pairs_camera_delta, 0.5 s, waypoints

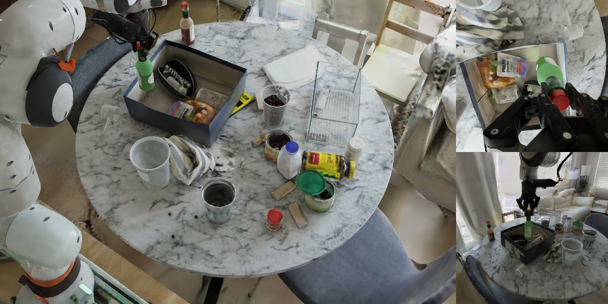R -251 -292 1385, -3 56 83, -82 -49 30, 28. Camera 1266, 0 -58 -82

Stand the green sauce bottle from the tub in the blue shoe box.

position x=+10 y=-24 z=+14 rotation rx=-1.1 ry=+1.2 rz=-0.8 grip=-28
